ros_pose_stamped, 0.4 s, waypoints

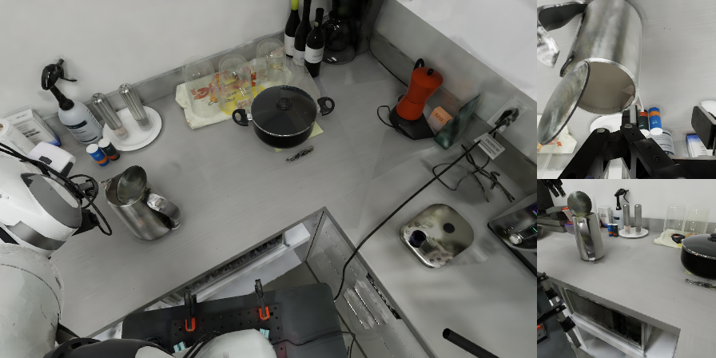R 413 280 315, 38 7 -92, -20 98 0, 55. Camera 21 -120 971, 49 -7 -87, -15 -99 -1
pose: {position: {x: 0.4130, y: 0.2798, z: 0.3148}, orientation: {x: -0.100, y: 0.975, z: 0.018, w: 0.197}}
gripper: {position: 0.0546}

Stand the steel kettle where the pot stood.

pose: {position: {x: 0.4151, y: 0.2810, z: 0.3158}, orientation: {x: -0.098, y: 0.975, z: 0.019, w: 0.198}}
gripper: {position: 0.0543}
